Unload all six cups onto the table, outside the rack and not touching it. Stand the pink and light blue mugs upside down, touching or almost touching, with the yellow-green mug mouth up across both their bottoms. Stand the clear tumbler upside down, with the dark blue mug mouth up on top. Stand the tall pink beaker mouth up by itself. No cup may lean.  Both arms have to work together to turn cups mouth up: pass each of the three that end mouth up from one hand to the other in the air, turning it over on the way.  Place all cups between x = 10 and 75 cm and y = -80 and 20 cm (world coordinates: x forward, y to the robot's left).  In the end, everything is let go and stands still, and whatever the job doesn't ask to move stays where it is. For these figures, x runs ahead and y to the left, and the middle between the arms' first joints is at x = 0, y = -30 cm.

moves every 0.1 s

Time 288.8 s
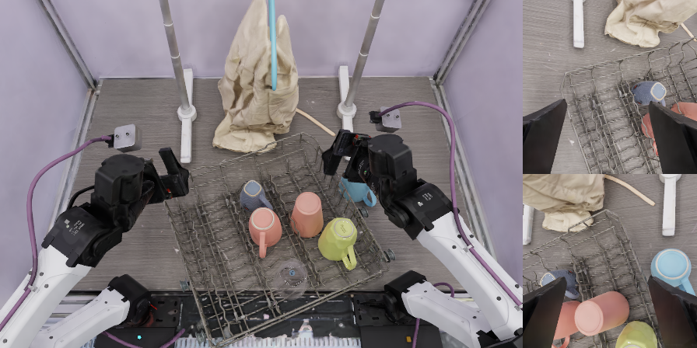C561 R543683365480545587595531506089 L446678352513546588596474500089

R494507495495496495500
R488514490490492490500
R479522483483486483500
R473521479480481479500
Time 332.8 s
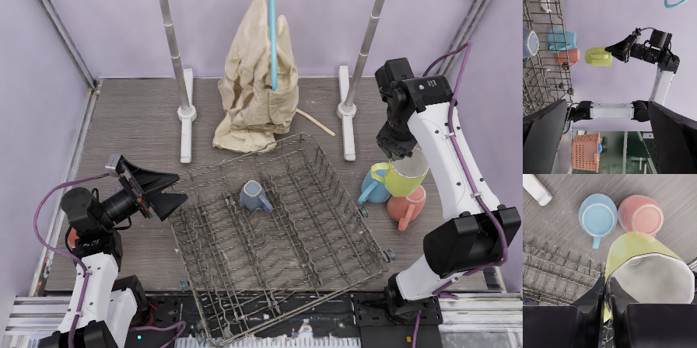C561 R572686365533590527575493434006 L453684348580500561499400501088

R499499502
R499499502
hold
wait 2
R507503510501501502494
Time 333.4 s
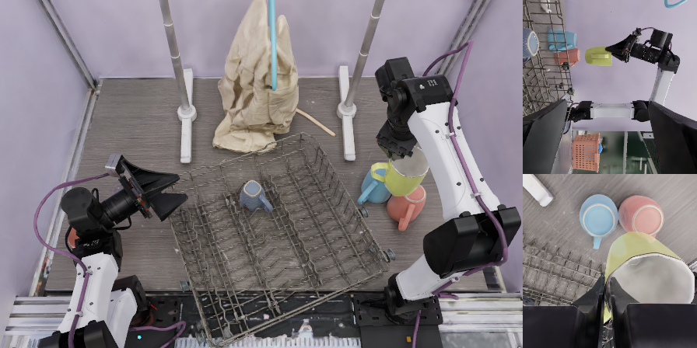C561 R572686366533590528574493434006 L453685348580500561499400501088

R514505520501501504494
R519509527501500505494
R516511530501498506494
R505514522501495505494
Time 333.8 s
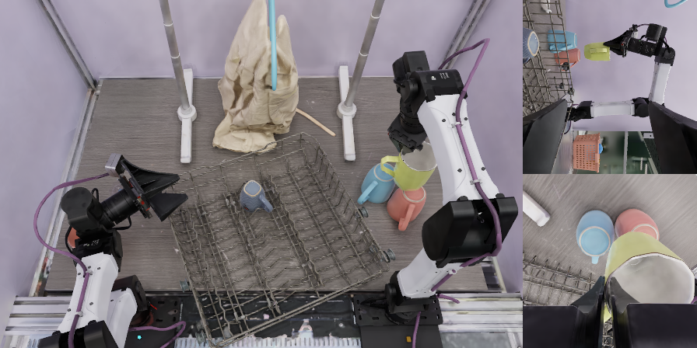C561 R580689372533591525571493430006 L453685348580500561499400501088

R497514514502494505494
R492512508502495504494
R492514503501496504494
R492511500500496503494
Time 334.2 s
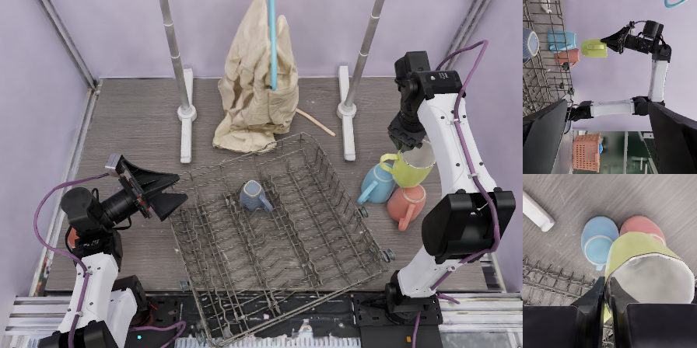C561 R581692374531591526572495431006 L453685348580500561499400501088

R493507500501497503494
R493504500501497503494
R493503499501497503494
R493503498501497503494
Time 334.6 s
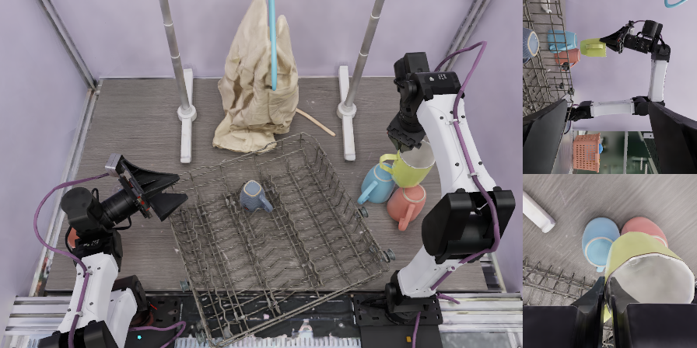C561 R581693375531591527572495431006 L453685348580500561499400501088

R493504498500497503494
R494502497500497503494
R495498498501498502494
R497496499502499501529
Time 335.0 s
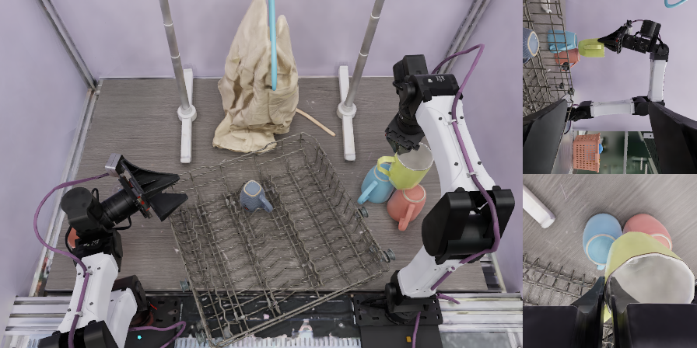C561 R580694374529592526574496433007 L453685348580500561499400501088

R498496499502499500529
R500497499501500500525
R500502500
R496483501499499500500
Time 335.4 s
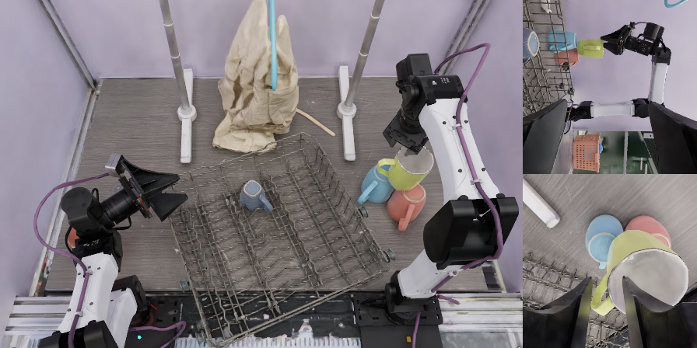C561 R580692374528591530574499433034 L453685348580500561499400501088

R493460502500498500500
R475459496501486500539
R457472487500474499539
R442506474495462497527
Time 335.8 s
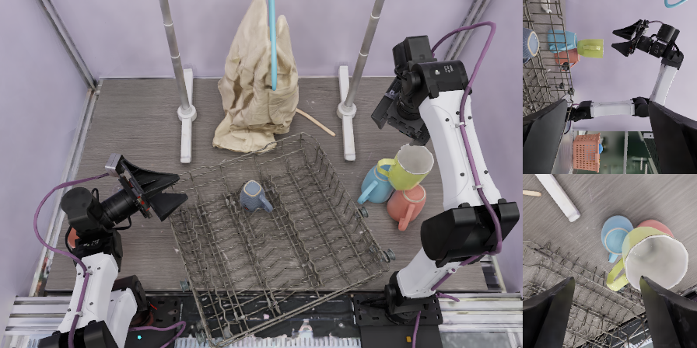C561 R572680375524589539583502444072 L453685348580500561499400501088

R435521470495456496500
R435527474498454497500
R434526482502454498500
R429526491504454499500
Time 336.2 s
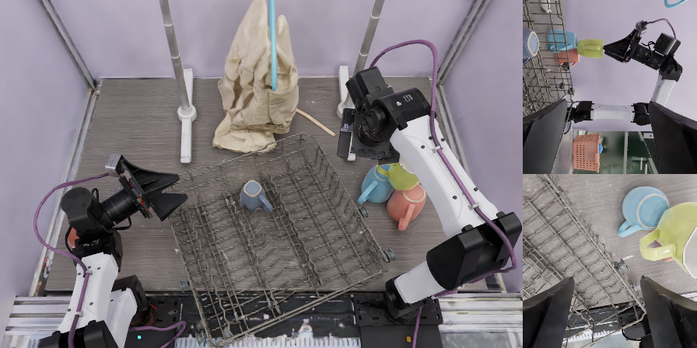C561 R552688364509591541599496488072 L453685348580500561499400501088

R424527494504454499500
R419529498503454500500
R416530501503455500500
R414534505501458500500
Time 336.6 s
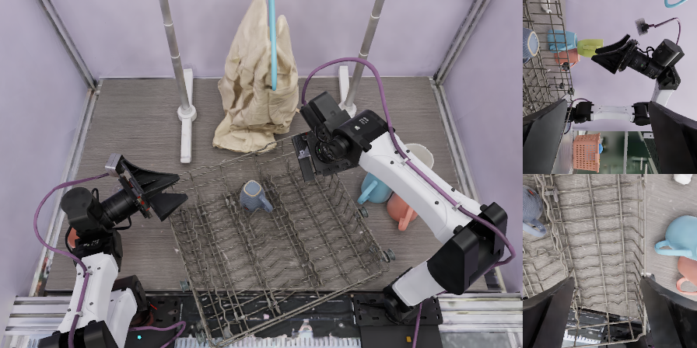C561 R529696361490589543594495534072 L453685348580500561499400501088

R413539507500459499500
R412539508500461499500
R411533510501462500500
R421523512502467502500
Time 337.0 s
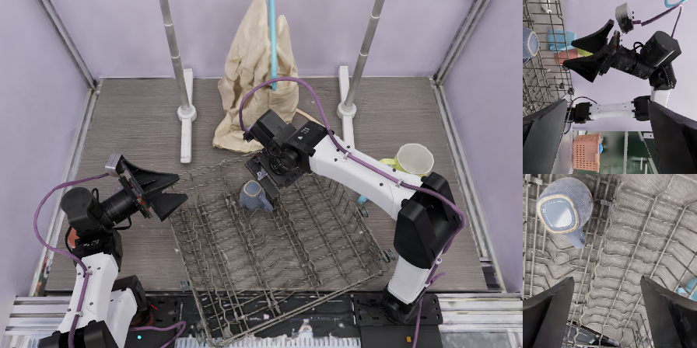C561 R505710362479592534574492567072 L453685348580500561499400501088

R432520511502472503500
R458513507501482503500
R475506505501490503500
R486501503500495503500
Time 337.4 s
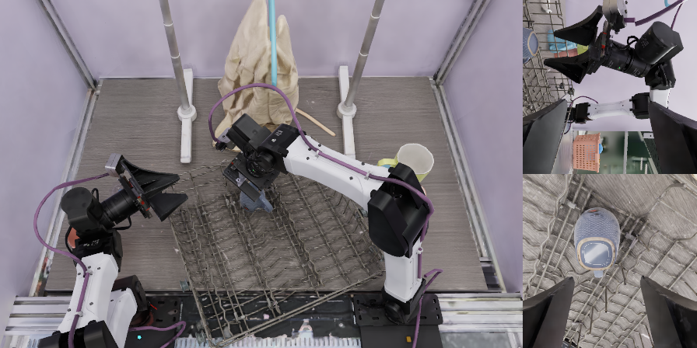C561 R494714364473591531561492579072 L453685348580500561499400501088

R488498503500497503500
R489498502500498503500
R489499502500498503500
R491500502
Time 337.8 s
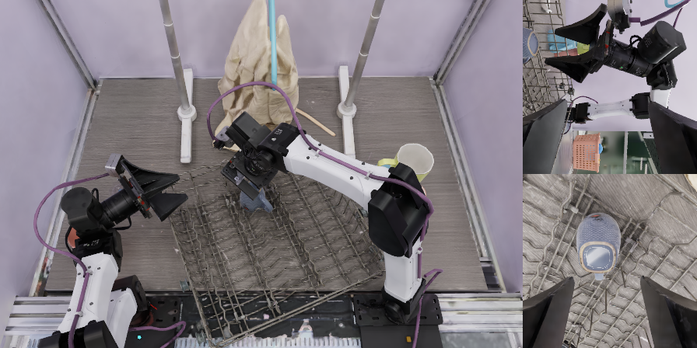C561 R493713365471590531560492580072 L453685348580500561499400501088

R494503500
R496503499
R498502499
hold
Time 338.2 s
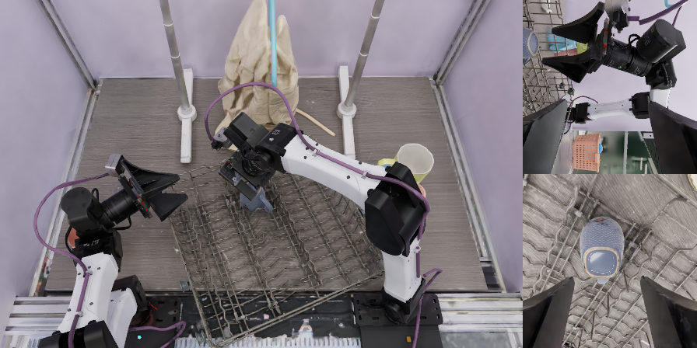C561 R492714364470591530559493580072 L453685348580500561499400501088

hold
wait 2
R497507499499500502507
R494514497498500504507
R494523498498500504506
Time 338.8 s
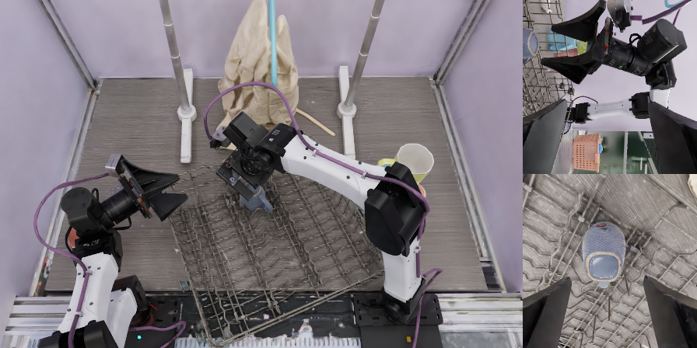C561 R490714365467589530559494581079 L453685348580500561499400501088

R497533497497501502500
R500536498
R500535499
R501526499
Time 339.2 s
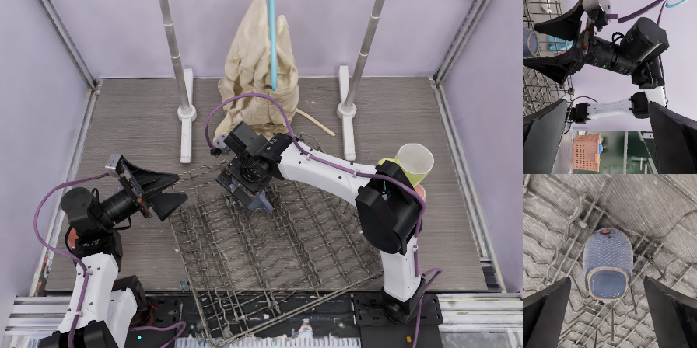C561 R489723365466590529558496581079 L453685348580500561499400501088

R502517499
R502509499
R503508498
R505508496
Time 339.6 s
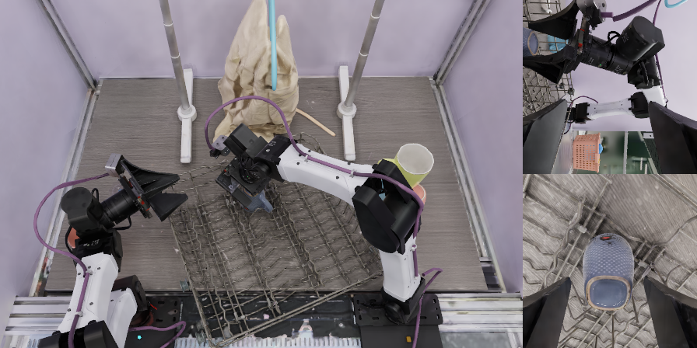C561 R488724365465589530558496581079 L453685348580500561499400501088

R506509496498502499500
R506508496498502498460
R504506497498501499460
R502502499499501500460
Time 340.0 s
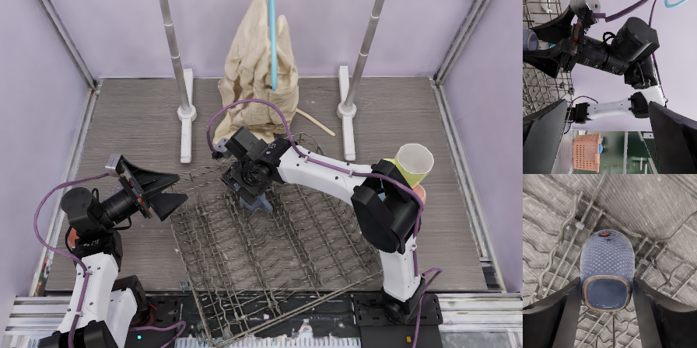C561 R489726365467590529559496580052 L453685348580500561499400501088

R501501499499500500460
R501501499499500500460
R501501499499500500460
R504478502500501501490
R507455504500502502490
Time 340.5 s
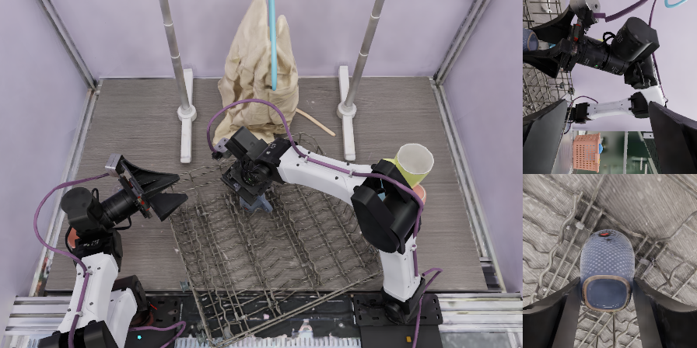C561 R489726364467590528559497580053 L453685348580500561499400501088

R511442501497506511490
R514432499495511521490
R518435496493516532490
R519441492491518539490
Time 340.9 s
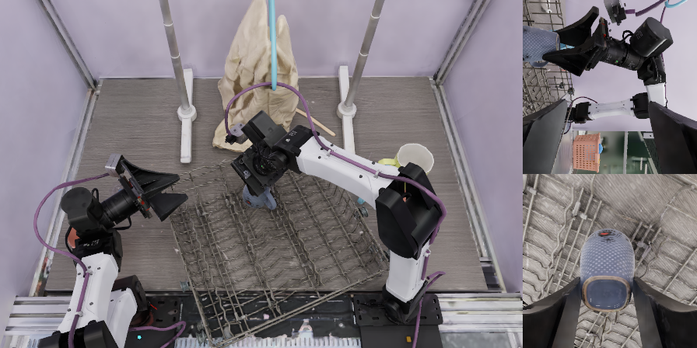C561 R494716364459587526566509574053 L453685348580500561499400501088

R514450488490518543490
R505455491490518546490
R500453495491517548490
R498446498491517550490
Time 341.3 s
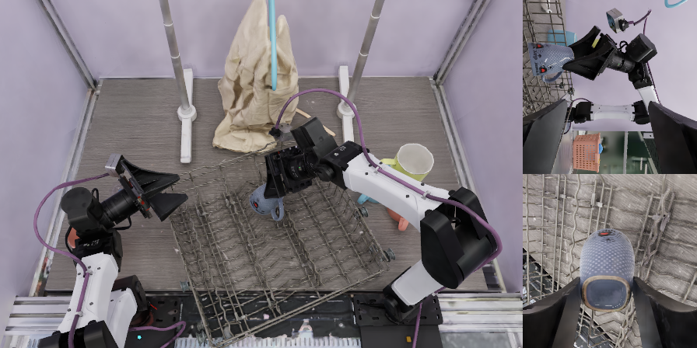C561 R504711357435572526573547550053 L453685348580500561499400501088

R500437501491516551490 L515491504500503501468
R502430501490515552490 L531483508500506502468
R505425501488512551490 L550470514500510503477
R508423499487510550490 L559459521502511504500
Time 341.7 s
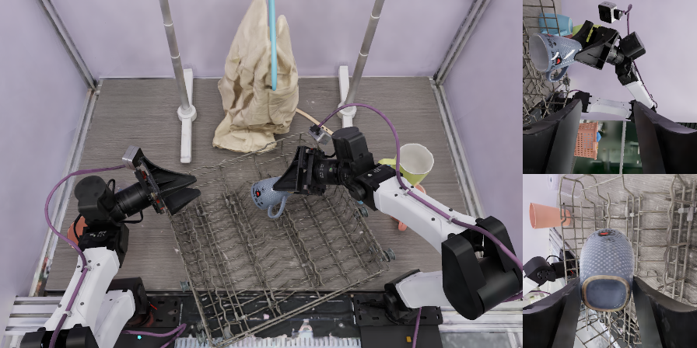C561 R509703357418546533554581522053 L465680348586502550501400502057

R512420498485507549490 L561457527502509505500
R515420495485506548490 L561459529502507505500
R514429494488504542490 L554472523502503504500
R512439493492502535490 L547480516503499502500
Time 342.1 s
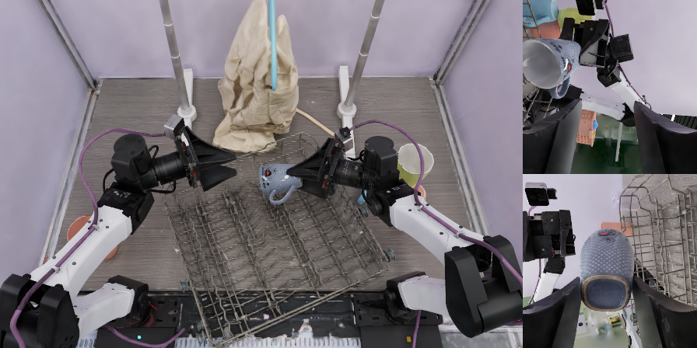C561 R514691356410519538519598496053 L485671354592507538505400504057

R506450494499499525490 L528490510503496501500
R503459496504499516490 L513492509503495500500
R501466498508499510490 L501488509505495499500
R501473500509499506490 L498486508505496499500
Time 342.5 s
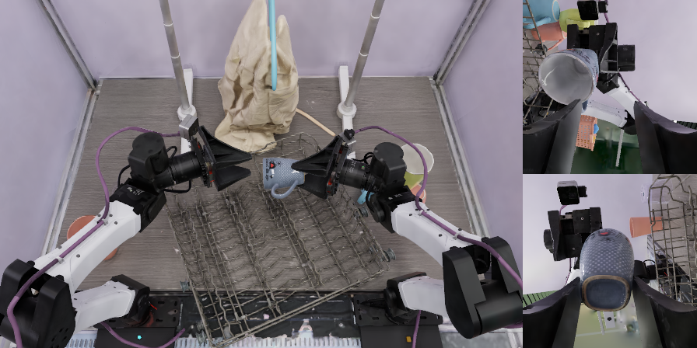C561 R514685355408508537504599490053 L491672354591509539507400506057

R501478500509500504490 L499486506505498499500
R501480501509500503490 L499486505505499499500
R501483501509501502490 L499487504505499499500
R501485501507501502490 L499491502504499499500
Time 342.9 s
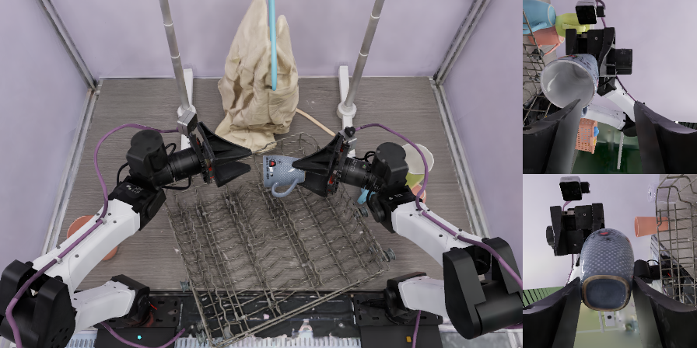C561 R514682355407504537502600494053 L491670355591507541507400503057

R501488501505501501490 L499496501
R500492502503501501490 L500498500
R500496503 L500498500
R500498503 L500498500
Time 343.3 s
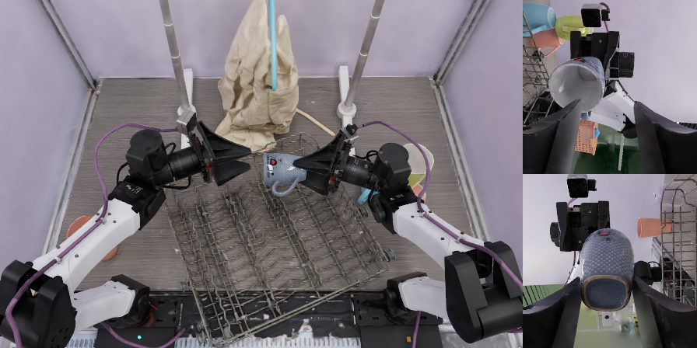C561 R515680355407502537501600497053 L491669356591507541507400503057

R500499503
R500499503
R500500503
R500501502
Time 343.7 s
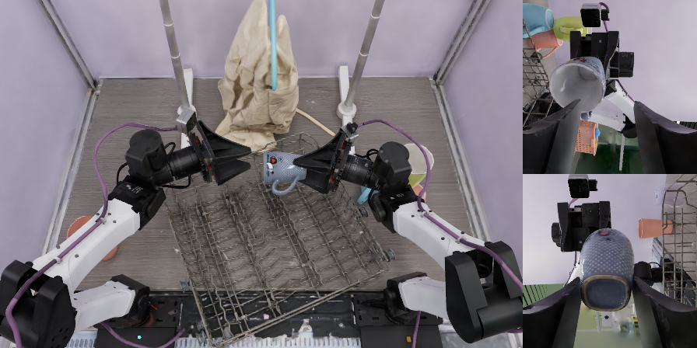C561 R515679355407501537501600498053 L491669356591506541506400501057

R500502502
R500503502
R500503501
R500503501
R500503501
R499503501
R500502500
hold
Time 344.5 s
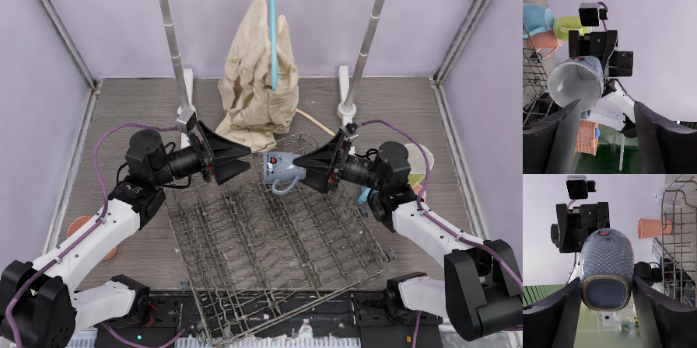C561 R515679355407502538501600497053 L491668356591506541506400501057

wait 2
L510502500499501499500
L520503500499501498500
L529504501499501497500
L534505501499501496500
L530503502499500496500
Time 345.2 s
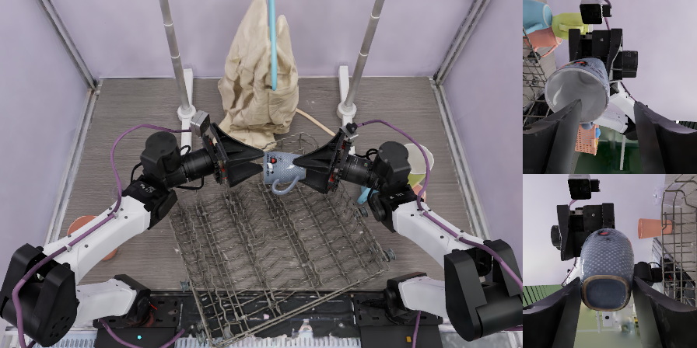C561 R515679355407502538501600497053 L498671356592506539506400501057

L525501503500498496500
L516498503500498497500
L509495503500498497500
L504495503
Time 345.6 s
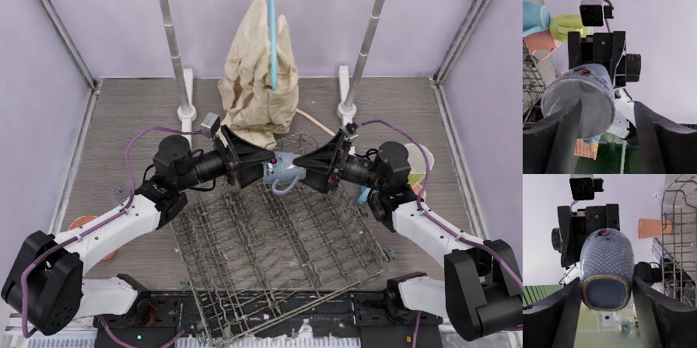C561 R515679355407502538501600497053 L503672356591504541504400501057

L503495502
L504496501
L504497500
L504497500499500499460
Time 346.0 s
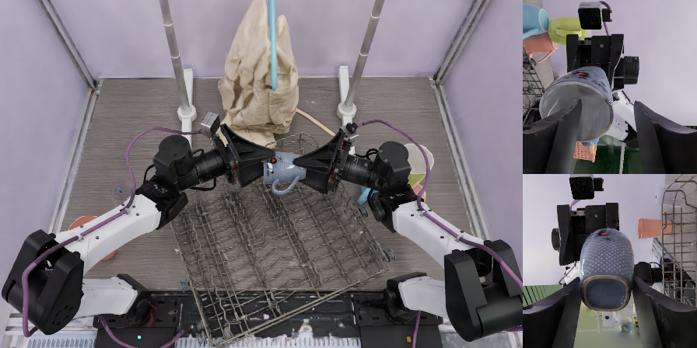C561 R515679355407502538501600497053 L503672356591504541504400501052

L504497499499501499460
L502496500500500499460
L501496500501500499481
L501497500501500500487
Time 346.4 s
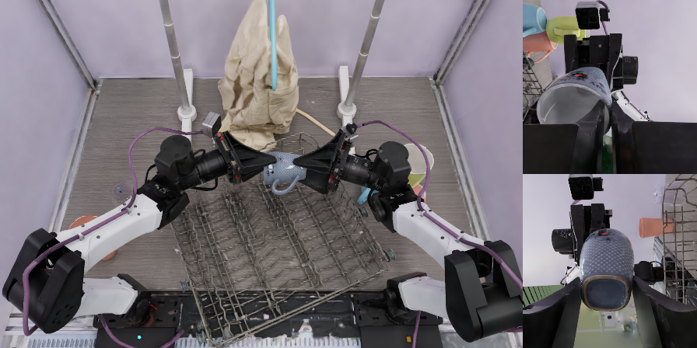C561 R515679355407502537500600495053 L504672356591503541503400501008

L501498500500500500493
L500499500500500500493
L500499500500500500493
R500501500503500499537
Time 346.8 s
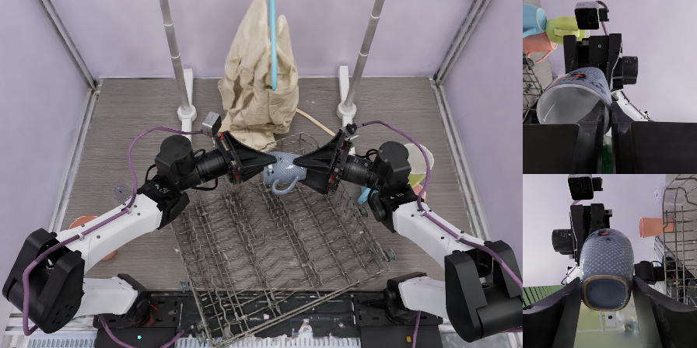C561 R515679355407502537500600495053 L504672356591503541503400501008

R500501500503500499537
R513493503504500499534 L481500499500501504493
R526487505503500500500 L462499498502501507494
R542484504500500500500 L440504497501500519494
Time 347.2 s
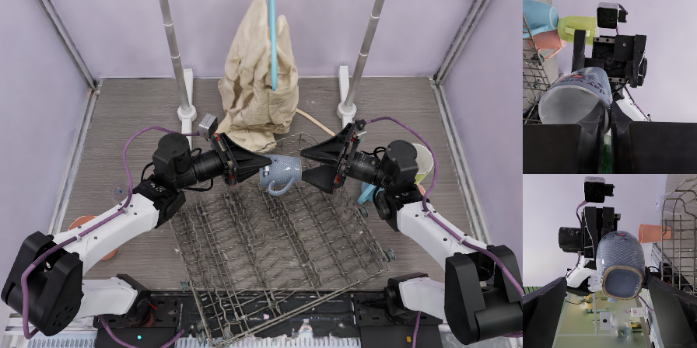C561 R520676358409500541500600502088 L498675358590510542509401506007

R549484497497497499500 L426507495502499529494
R542487490494494499500 L424515489500501538494
R533490486491492500500 L425527485496502544494
R515497486490491500500 L425544482490503547494
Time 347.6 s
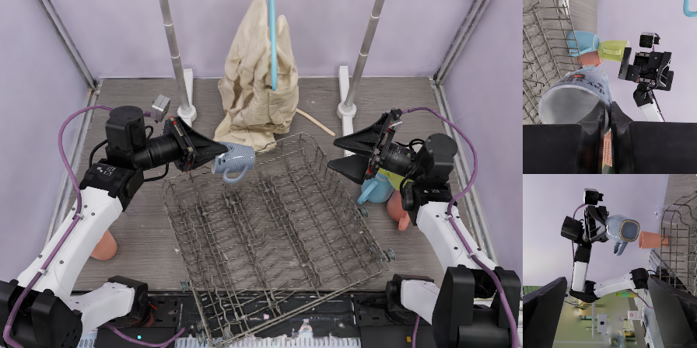C561 R535670358410499544501600506088 L475671363578534552539408503007

R505503488490492501500 L423554479486502549494
R499505491490493501500 L421557481484502549494
R499505495491495501500 L419555481484501550494
R499505497492496501500 L417549482486501549494
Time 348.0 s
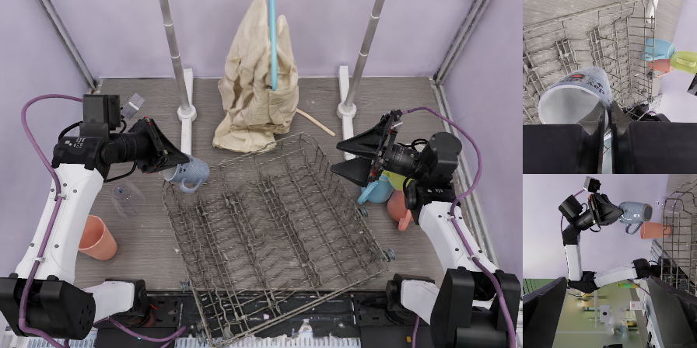C561 R535670356408500540501600504088 L452683363551570550575435514007

R499504498492497501500 L415543484488500549494
R499503499494498501500 L414538486489500549494
R500503501495499501500 L413535490489499549494
R500502501496500501500 L421530492490499544494
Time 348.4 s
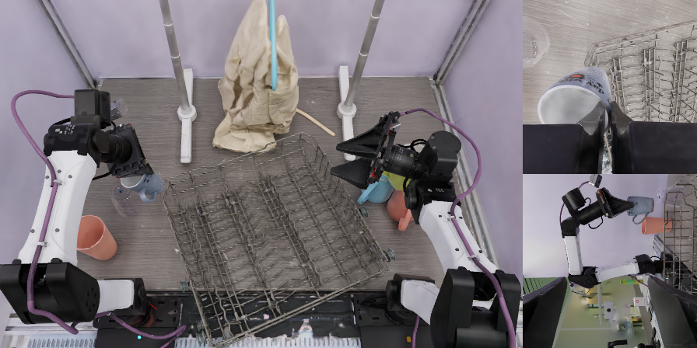C561 R535670355408501538501600500088 L429693363513589545595475521007

R500502502497500501500 L428525494491498540494
L449517493493499528494
L468512493495500518494
L482511492495501509494
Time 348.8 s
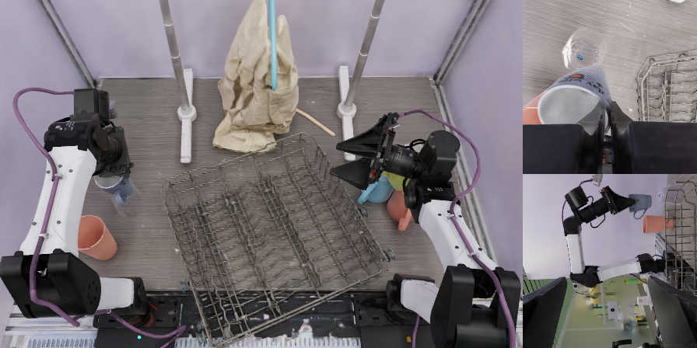C561 R535671356407501538500600497088 L417695363491590542597499523007

L488511492495501505494
L491511492495501503494
L492511492495501503494
L494509493496501502494
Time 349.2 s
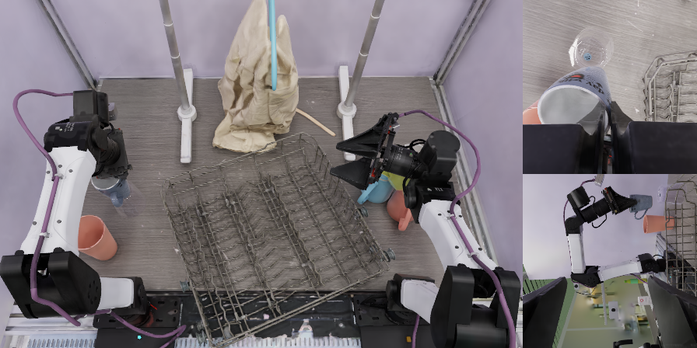C561 R535671356407501538500600497088 L414697362488591540598503522007

L497506495497501502494
L499502497
hold
hold
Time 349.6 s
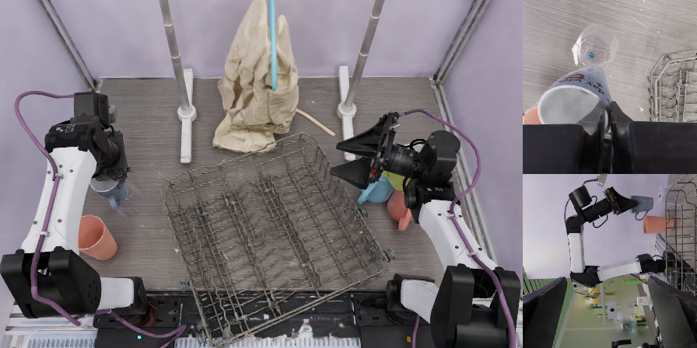C561 R535670356407501538500600498088 L413698362487591539598505521007

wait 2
L497498509498500500494
L493495520497500502494
L491497525497500502494
L490497527499499503494
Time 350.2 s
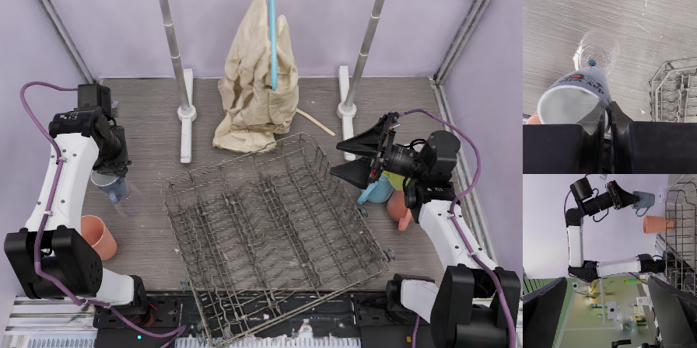C561 R535670356407501538500600498088 L412700366486593534598507520007

L492501516
L495504511
L496506508503500501494
L497510506503500501494
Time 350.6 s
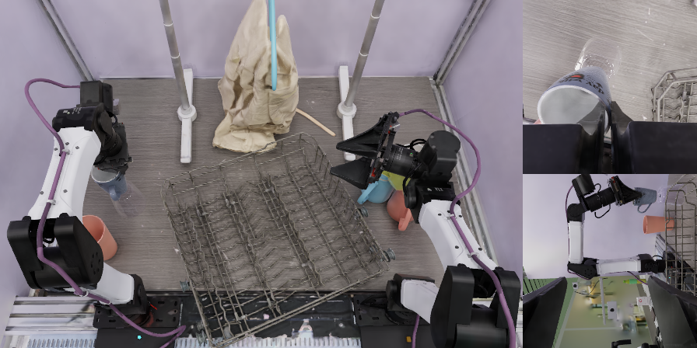C561 R535670356407501538500600498088 L411702369485593533597509521007

L498511504
L498509504
L498502505503499500494
L498499505503499500494
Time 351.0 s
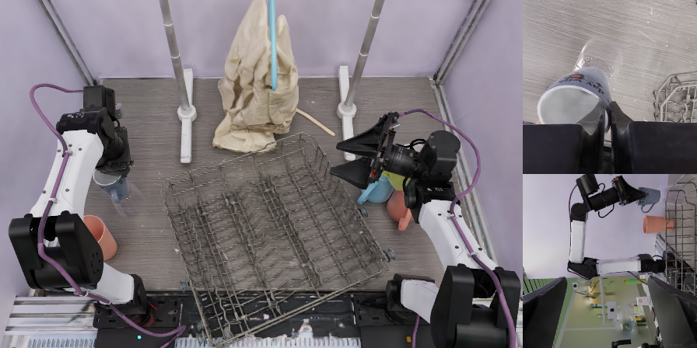C561 R535670356407501538500600498088 L411705369484593533597509520007

L498499503
L498499502
L499499502
L499499502
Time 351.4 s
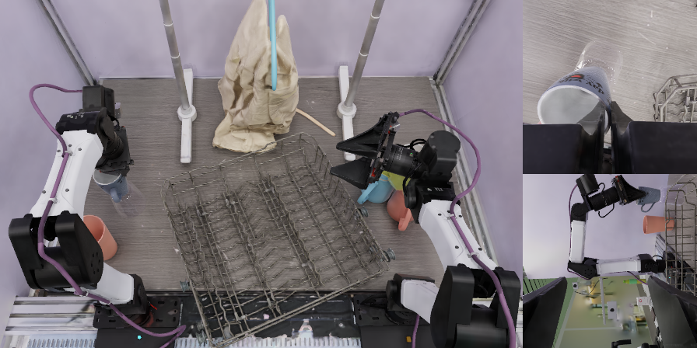C561 R535670356407501538500600498088 L411705369484593534597509521007

hold
hold
L500499500501500500529
L501498500501500500529
